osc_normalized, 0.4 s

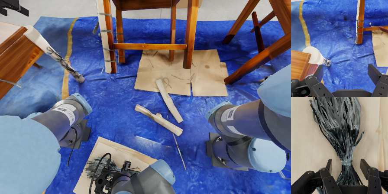R -158 86 162, 4 26 -97, 98 -18 -1, 60. L 378 484 567, 48 -3 -88, -3 -100 2, 88. Camera -12 -47 812, 37 9 -92, 11 -99 -5

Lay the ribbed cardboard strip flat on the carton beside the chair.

[0.083, -0.143, 0.316, -0.021, 0.003, -0.057, -0.36, 0.000, 0.000, 0.000, 0.000, 0.000, 0.000, -1.00]
